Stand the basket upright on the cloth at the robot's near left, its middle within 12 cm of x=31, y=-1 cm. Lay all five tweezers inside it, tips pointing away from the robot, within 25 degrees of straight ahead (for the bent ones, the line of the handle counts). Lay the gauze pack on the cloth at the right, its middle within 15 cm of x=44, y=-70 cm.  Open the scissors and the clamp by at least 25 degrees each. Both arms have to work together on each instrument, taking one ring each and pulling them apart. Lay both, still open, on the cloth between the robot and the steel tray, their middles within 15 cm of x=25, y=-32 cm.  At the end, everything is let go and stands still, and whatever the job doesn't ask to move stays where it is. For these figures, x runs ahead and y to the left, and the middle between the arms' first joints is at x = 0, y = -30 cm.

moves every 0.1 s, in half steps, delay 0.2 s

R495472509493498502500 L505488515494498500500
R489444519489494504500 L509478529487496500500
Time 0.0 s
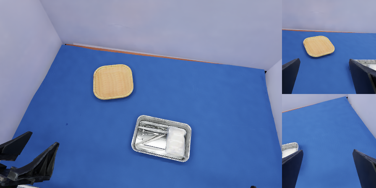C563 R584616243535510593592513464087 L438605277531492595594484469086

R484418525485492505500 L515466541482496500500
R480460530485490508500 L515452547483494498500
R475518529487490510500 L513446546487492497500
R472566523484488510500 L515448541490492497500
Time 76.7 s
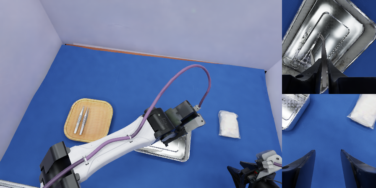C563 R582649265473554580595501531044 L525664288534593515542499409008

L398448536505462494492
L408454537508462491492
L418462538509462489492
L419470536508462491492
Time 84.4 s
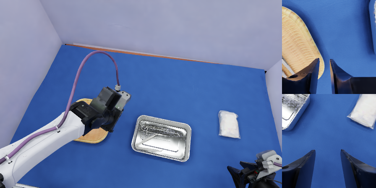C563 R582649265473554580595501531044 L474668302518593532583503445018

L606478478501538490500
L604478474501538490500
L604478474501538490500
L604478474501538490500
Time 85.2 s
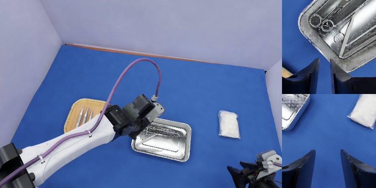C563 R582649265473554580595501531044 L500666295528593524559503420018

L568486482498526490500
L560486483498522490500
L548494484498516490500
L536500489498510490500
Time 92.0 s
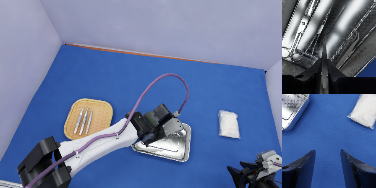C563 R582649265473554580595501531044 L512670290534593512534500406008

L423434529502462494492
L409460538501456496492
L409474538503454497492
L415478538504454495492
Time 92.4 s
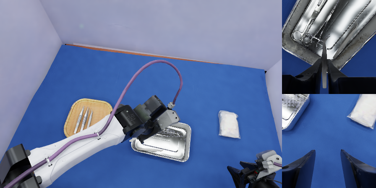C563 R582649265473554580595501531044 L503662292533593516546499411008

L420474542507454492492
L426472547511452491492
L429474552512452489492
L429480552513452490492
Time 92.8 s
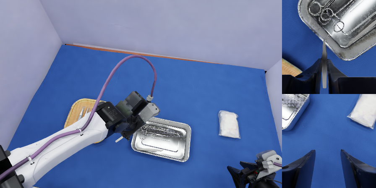C563 R582649265473554580595501531044 L488664295526594520564499423008

L429484552513452490492
L427488551513452490492
L429490552513454490492
L429490552515454492492
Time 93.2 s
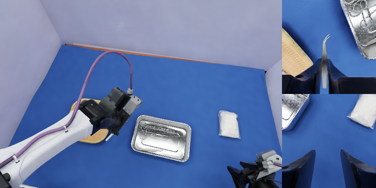C563 R582649265473554580595501531044 L474667301519594526581500442008

L429490555515454492492
L428492554515454495492
L426492555515454495492
L426492555515454495492
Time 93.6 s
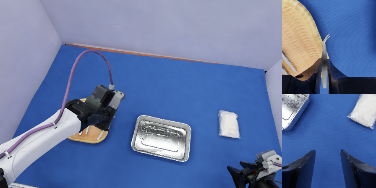C563 R582649265473554580595501531044 L464671305514594530591500458008

L430490554515456495492
L450484546515466495492
L467494538515474495492
L481504531514482496492
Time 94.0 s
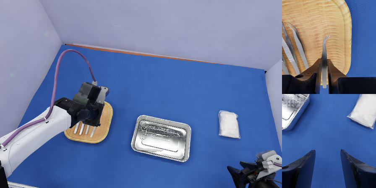C563 R582649265473554580595501531044 L452674310507594533598501478008

L485508527513486498492
L489510528513490498492
L492510530513492498492
L495512527510494498492
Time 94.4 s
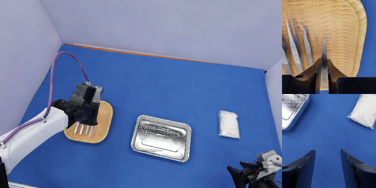C563 R582649265473554580595501531044 L450677311506593535599500484008

L498512524508494499492
L498504524508494499492
L496502523510494498492
L497504521510494498492
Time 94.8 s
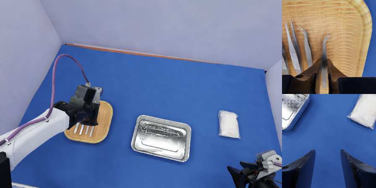C563 R582649265473554580595501531044 L450680312505593536599500484008

L496506520507496498492
L496504520507496498492
L494502516506496500492
L495502512
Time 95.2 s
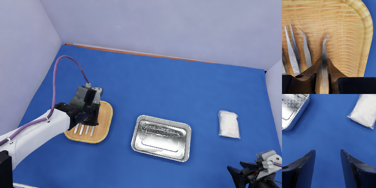C563 R582649265473554580595501531044 L450681313506592538599500484008

L495500512
L495500509
L495500509
L495500509
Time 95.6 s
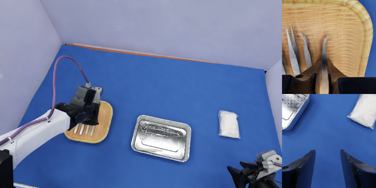C563 R582649265473554580595501531044 L450681313506592539599500485008

L495500506
L496500505
L497498503
hold
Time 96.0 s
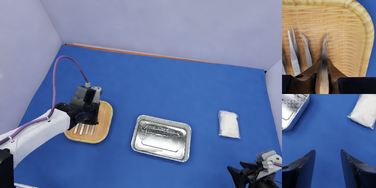C563 R582649265473554580595501531044 L450681314506592539599500486008

hold
hold
L502498501500500500514
L502498501500500500508
L502498501500500500507
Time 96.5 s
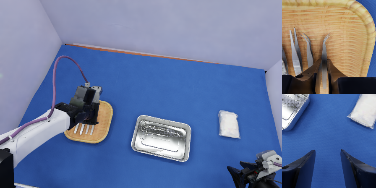C563 R582649265473554580595501531044 L450681314505592540599500486009

hold
hold
hold
hold
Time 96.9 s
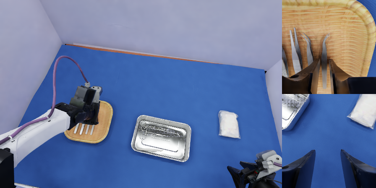C563 R582649265473554580595501531044 L449681314505592539599501486016

L500462500
L500428500
L511410493501504498500
L524396494503510497500
L545418478503526497500
L560444464498540496500
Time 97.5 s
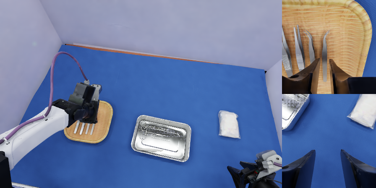C563 R582649265473554580595501531044 L450674314505592539599501486016

L580468450495554496500
L588474446495560496500
L596472453498564493500
L600468457501566490500
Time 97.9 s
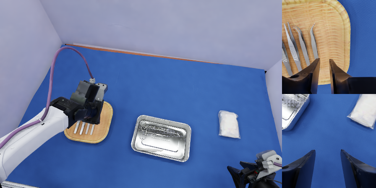C563 R582649265473554580595501531044 L459670308511593534594501466016

L600466457499566489500
L600470457499566489500
L600474454498566490500
L600482451497566492500
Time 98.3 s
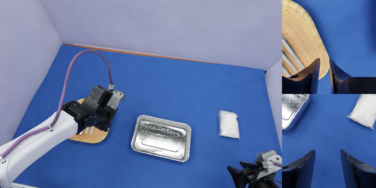C563 R582649265473554580595501531044 L470667302522593530583499444016

L597488449492566493500
L595488447492566493500
L595486447492566493500
L597484446494568492500
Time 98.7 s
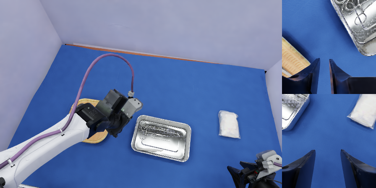C563 R582649265473554580595501531044 L483666296530593521564496423016

L596484443494568492500
L596484440492568493500
L593486440491568492500
L589486439491566492500
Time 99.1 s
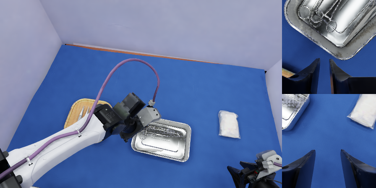C563 R582649265473554580595501531044 L496665290536593510540495409016

L563488448492550493500
L556490450491548495500
L550490454491546495500
L555490458492546493500
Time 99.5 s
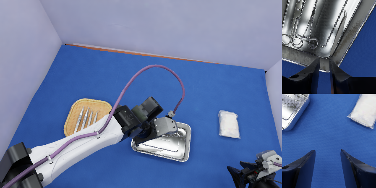C563 R582649265473554580595501531044 L506665285538593499516493402016

L539494460492536493500
L527502462491528495500
L520508470492520493500
L519512474492516493500
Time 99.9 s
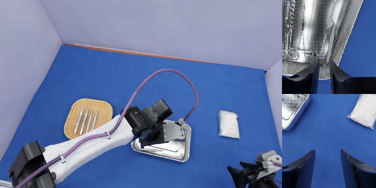C563 R582649265473554580595501531044 L511665282538592494504492400016

L521512476492516493500
L524514475494514492500
L524516475494514492500
L524518475495514493500
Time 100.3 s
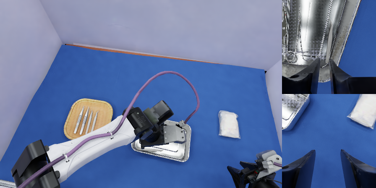C563 R582649265473554580595501531044 L511668282537593492501491400016

L521516473495514493500
L516514472494514495500
L512510474494512495500
L512508476494512495500
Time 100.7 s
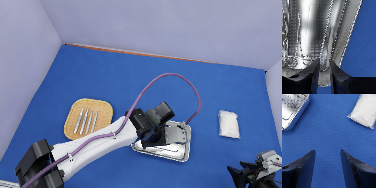C563 R582649265473554580595501531044 L512669282538592492500491400016

L511506478494510495500
L510506477494510495500
L508506478493510496500
L509504484494508498500
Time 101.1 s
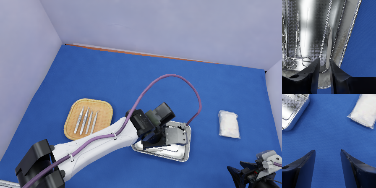C563 R582649265473554580595501531044 L513670280538592490497490401016

L507500492497504497500
L504498498
L502494501
L500494503
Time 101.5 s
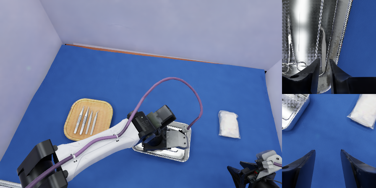C563 R582649265473554580595501531044 L514671278539591487494488401016

L500494503
L500494503
L500494503
L500494503
L500494503
L500494503
L500494503
L500496503
L500496503
L500496503
L500496503
L500496503
L500496503
L500496503
L513506500501504498500
L525514498501508498500
L525514498501508498500
L523516498501506498500
L511534496
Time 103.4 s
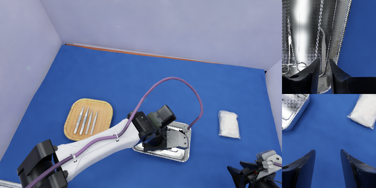C563 R582649265473554580595501531044 L516670278540591487493489401016

L505548497
L504558495499504504500
L498568493496504507500
L495568490495504509500
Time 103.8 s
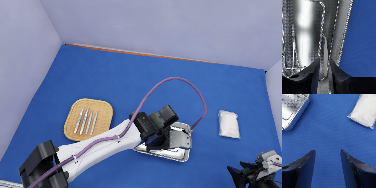C563 R582649265473554580595501531044 L518671279542590489493491401016

L492558491496504507500
L492552491496504507500
L493550489498504506500
L494552492498504506500
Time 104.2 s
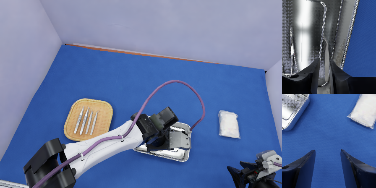C563 R582649265473554580595501531044 L518674279542590488493490401016

L492556491496504507500
L492554491496504507500
L492548491496504507500
L491542489496504507500
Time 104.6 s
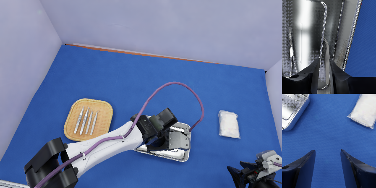C563 R582649265473554580595501531044 L518677279542590488493491401016

L491538489496504507500
L489538488496504507500
L489538488496504507500
L489536488496504507500
